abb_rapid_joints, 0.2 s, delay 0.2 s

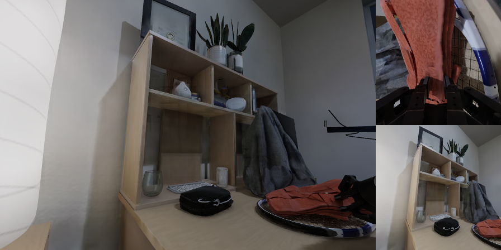R joints -209 -46 137 -239 -113 104, 490 -222 77, 50 -71 -49, -28 41 -87, 21. Camera 581 506 239, 60 -79 15, -80 -60 3
MoveAbsJ [-208.6,-45.5,136.5,-238.6,-112.6,104.1], vmax, fine, tool0;
g_MoveTo 21.2;

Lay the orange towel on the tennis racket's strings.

MoveAbsJ [-208.7,-44.4,136.3,-239.2,-112.4,104.1], vmax, fine, tool0;
g_MoveTo 0.1;
